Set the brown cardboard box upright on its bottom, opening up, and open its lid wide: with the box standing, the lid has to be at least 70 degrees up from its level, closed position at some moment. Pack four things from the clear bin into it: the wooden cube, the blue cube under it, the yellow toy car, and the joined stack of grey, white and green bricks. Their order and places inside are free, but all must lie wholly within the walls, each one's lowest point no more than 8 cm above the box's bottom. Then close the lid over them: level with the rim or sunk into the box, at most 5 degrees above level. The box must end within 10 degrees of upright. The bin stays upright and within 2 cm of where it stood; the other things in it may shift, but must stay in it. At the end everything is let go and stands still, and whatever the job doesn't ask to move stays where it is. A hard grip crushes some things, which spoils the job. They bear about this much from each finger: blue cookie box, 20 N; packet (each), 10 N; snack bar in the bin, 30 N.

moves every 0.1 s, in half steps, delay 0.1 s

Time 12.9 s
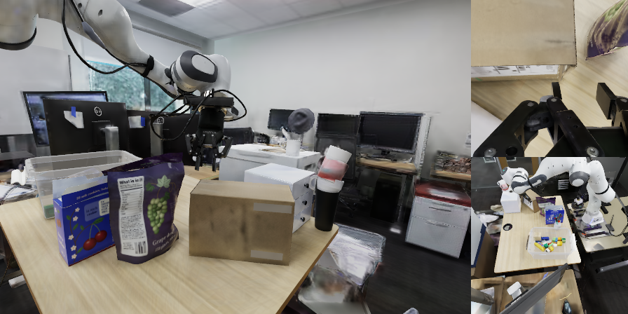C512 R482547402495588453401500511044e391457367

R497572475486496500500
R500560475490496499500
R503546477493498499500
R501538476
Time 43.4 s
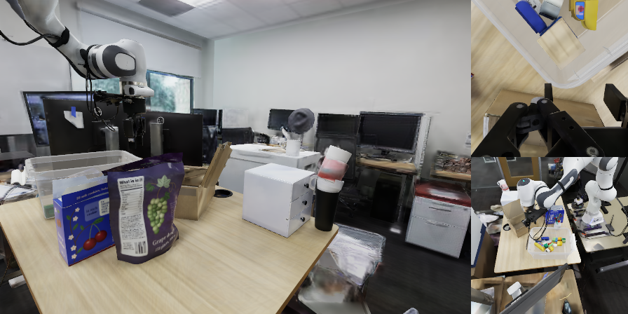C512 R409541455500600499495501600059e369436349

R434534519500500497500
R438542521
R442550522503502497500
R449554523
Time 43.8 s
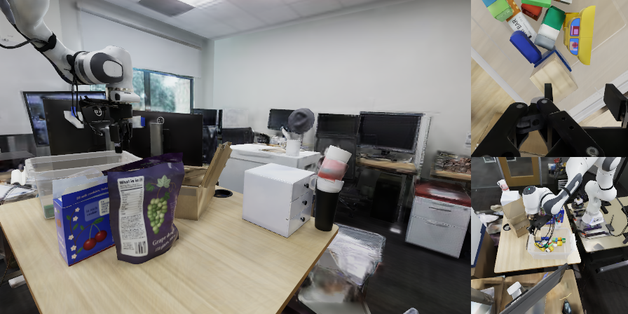C512 R396546456499600499493501600059e367436350

R471546522501502496500
R485548521
R496546521
R502546521501506499500
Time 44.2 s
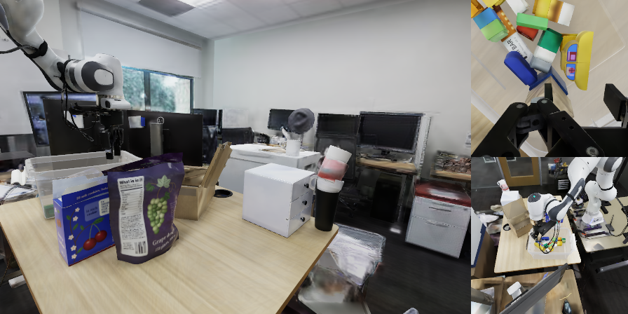C512 R390552457499600499491501600059e365437351

R502544521501506499500
R502540521501506499500
R502534521501506499500
R502530521501506499500
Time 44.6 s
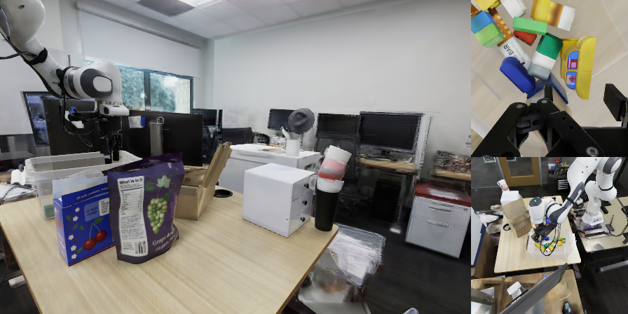C512 R388557457500600499490501600059e365438353

R502528521501506499500
R502528521501506499500
R503528520501506499500
R506524520501508499500
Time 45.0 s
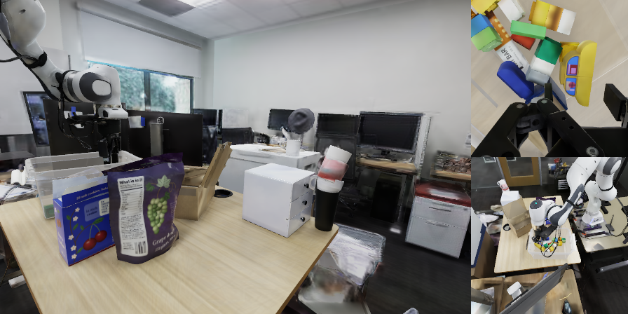C512 R387559458500600498490501599059e364439355

R509518520501508499500
R509514520503508500500
R509512520503506500500
R510512518501506499500
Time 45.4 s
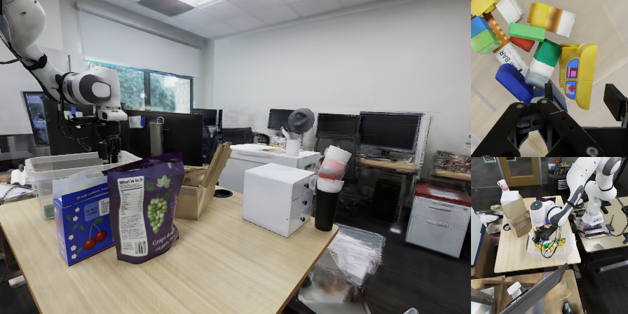C512 R387560458499600499491501600059e364439355

R510512518501506499500
R510510515
R510506515
R509502514
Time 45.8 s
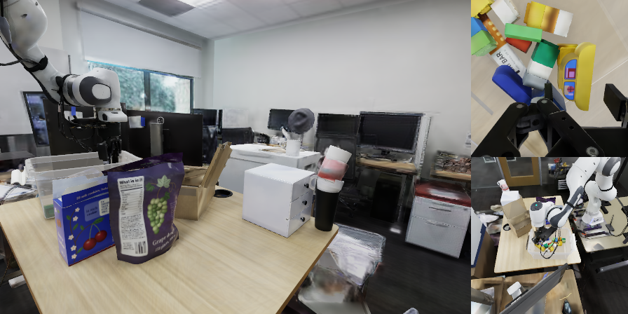C512 R387562459500600499493501600059e364440356

R509498511
R506498506
hold
hold
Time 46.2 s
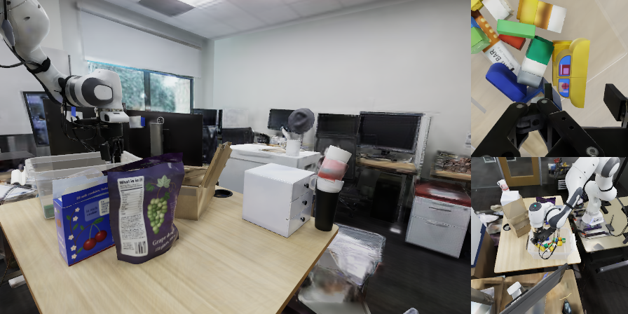C512 R388562461500600500493500600059e364441357

R499498496
R499498496
R499498496
R499498496
R499498496
R499498496
hold
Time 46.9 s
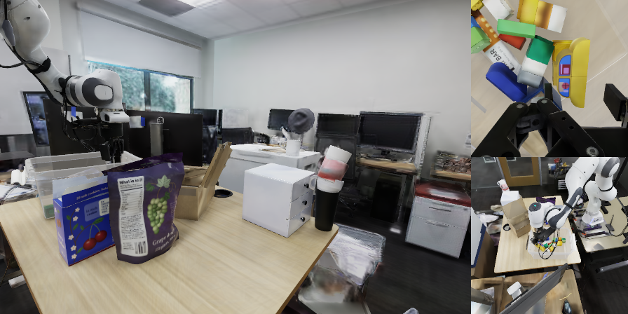C512 R388562460500600499493501600059e364441358

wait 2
R499522499
R499542499500498500500
R499550499
R499556501
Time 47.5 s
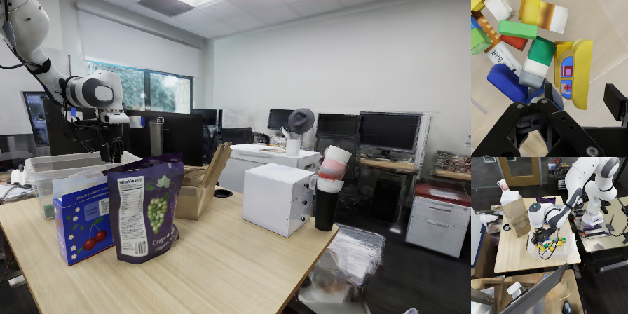C512 R388565459500600498494502600059e364442359

R499554504
R497548506504494501500
R497538506504494501500
R497532506504494501500
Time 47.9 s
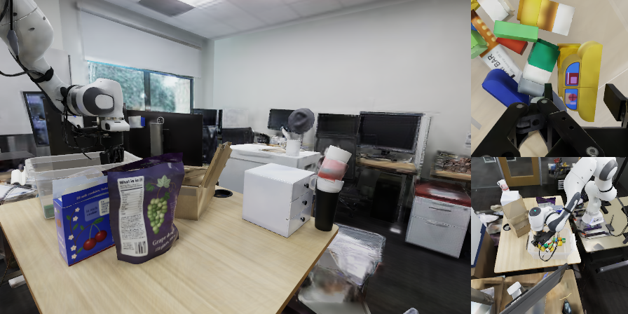C512 R388571459500600497494503600059e364444361

R499528507506496500500
R499528507506496500500
R499530507506496500500
R499530504504496501500
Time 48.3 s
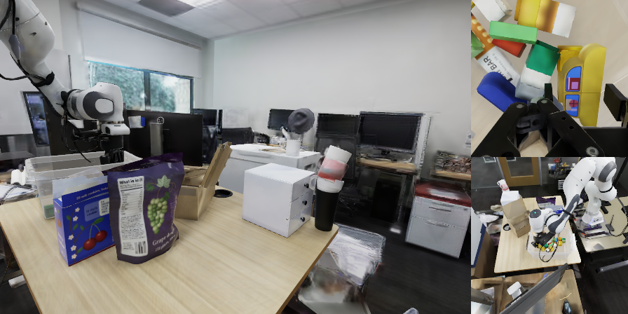C512 R388574459501600497494503600059e363445363

R499526504504496501500
R499520504506496503500
R500514506506496503500
R500510506506496503500
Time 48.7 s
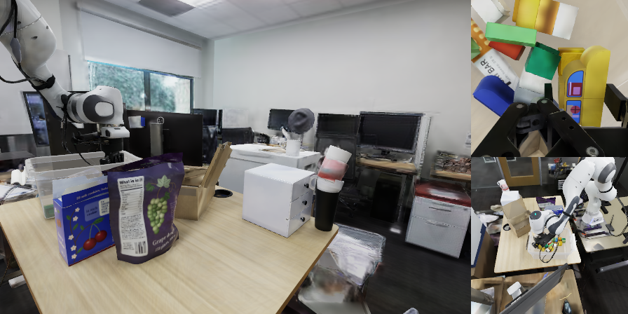C512 R388576459500600497494503600059e363446364

R500510506506496500500
R500510506506496500500
R499510501
R500508497
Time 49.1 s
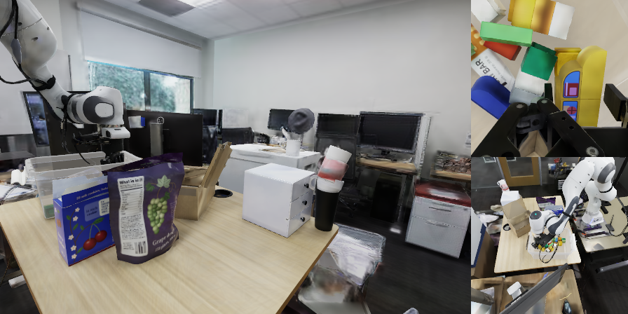C512 R388577460500600499493501600059e364446364

R501504496
hold
hold
R499496499
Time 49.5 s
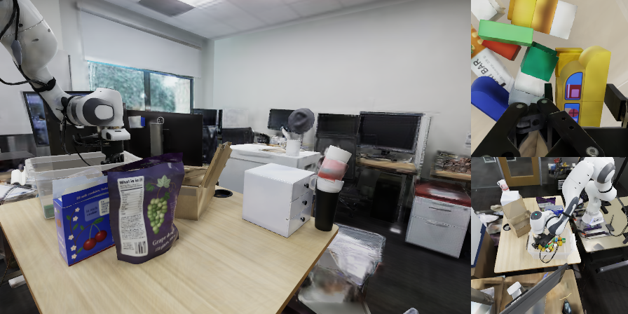C512 R388577460500600499492501600059e364446364

R499496499
R499496499
R499496499
R499496499
R499496499
R499496499
R499496499
R499496499
R499496499
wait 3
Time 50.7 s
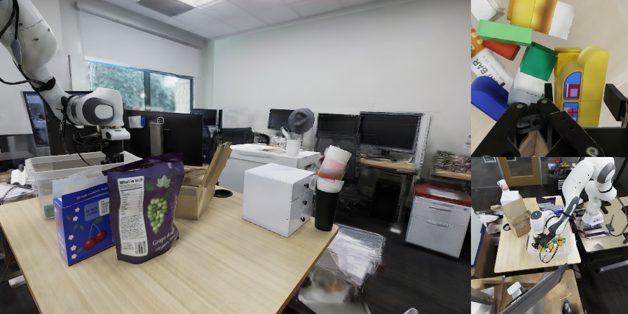C512 R388577460500600500492500600059e364446364

hold
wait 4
R499500499500500500460
R499500499500500500460
R500500500500500500460
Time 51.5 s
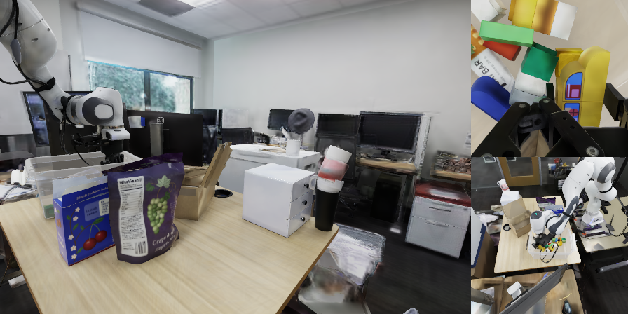C512 R388577460500600500492500600045e364446364

R500500500500500500460
R500500500500500500460
R500500500500500500461
R500500500500500500461
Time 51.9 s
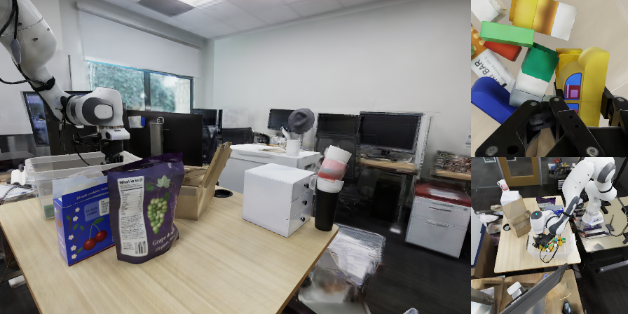C512 R388577460500600500492500600040e364446364

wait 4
R500472500
R500442500
R501416499
R503398497
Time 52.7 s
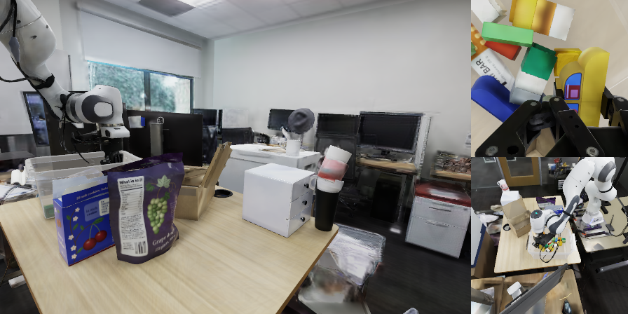C512 R387572460499600500491500600040e364444361

R506382497
R508374497499504499490
R510360498503508497490
R513352501506510497490
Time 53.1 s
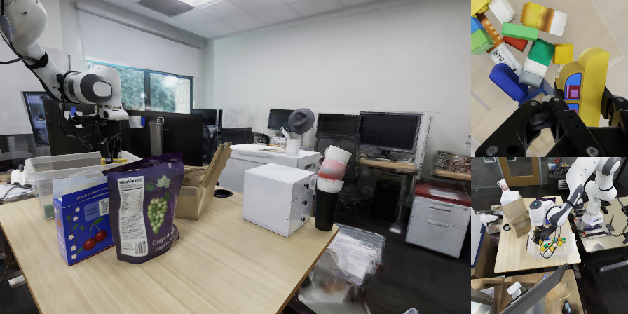C512 R387554460499600501492499600040e365438353

R538384501506510497490
R565418499504510499490
R591450499503510497490
R576478502500508497490
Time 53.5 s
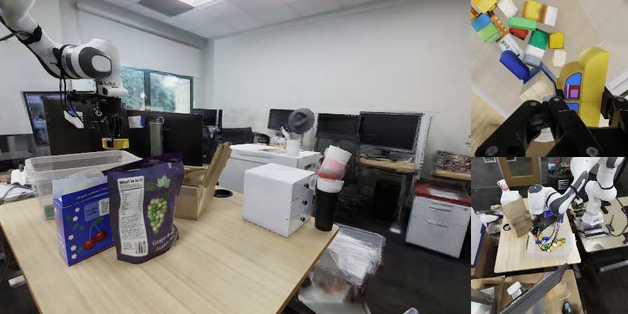C512 R393538459499600506497494600040e366433345

R581492503500506497490
R584498506503504497490
R598498509504504499490
R582500513
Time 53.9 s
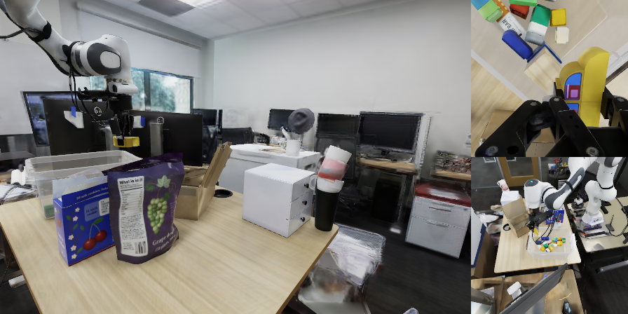C512 R404537457500600506501494600040e368433344

R587502517507504498490
R589508523508504500490
R599512524508504500490
R582514524507504498490
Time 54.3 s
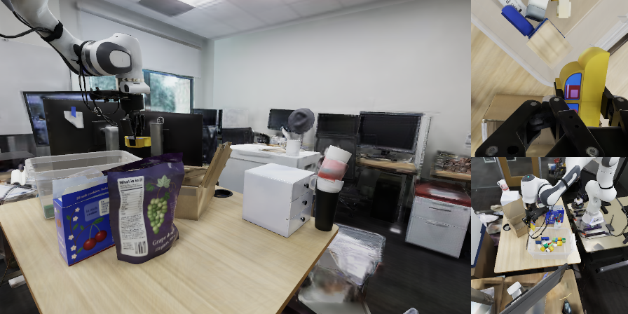C512 R415536455500600509504491600040e371433344

R588516527507504498490
R591518527508504500490
R602520527510504498490
R588518527507504498490
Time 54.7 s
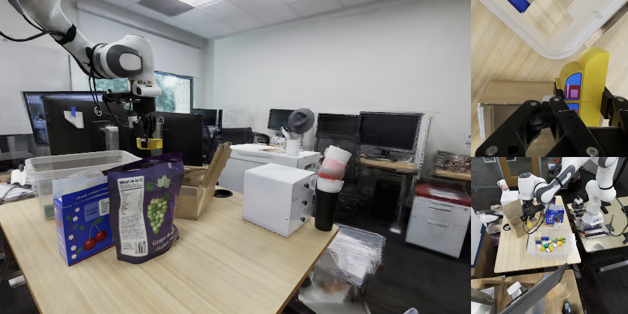C512 R426538454501599512507488599040e373434346

R592522526507504498490
R594524527507504498490
R605526527508504497490
R589524526507502498490
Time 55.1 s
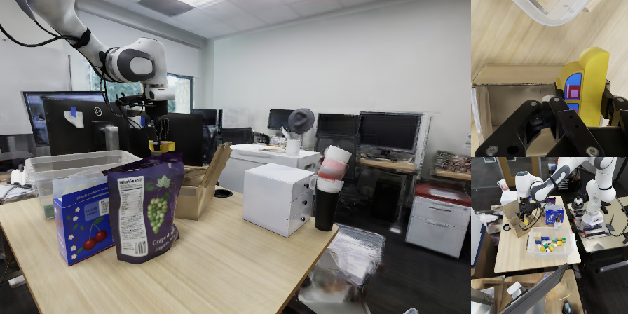C512 R438540454501599515511485598040e376436348

R592526526506502497490
R597530527507502498490
R602532527507504498490
R592530526506502497490
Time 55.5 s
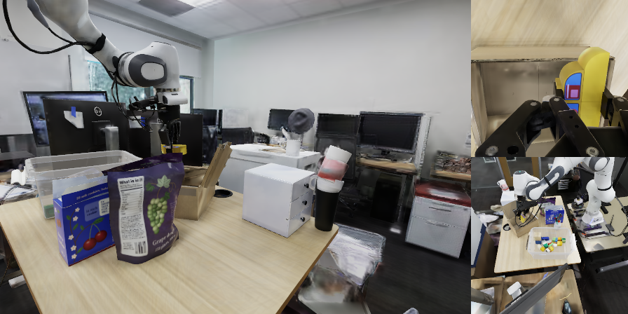C512 R449543453501599517513483598040e380439352

R582534524
R568536527
R561534529504500499490
R556532529
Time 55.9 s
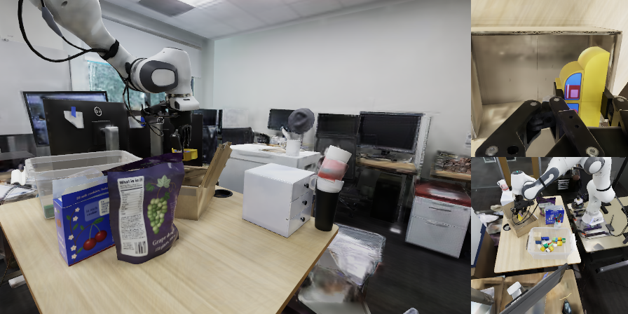C512 R457546453502598518515482597040e383442355

R551530528
R546526528
R541524526
R539522526
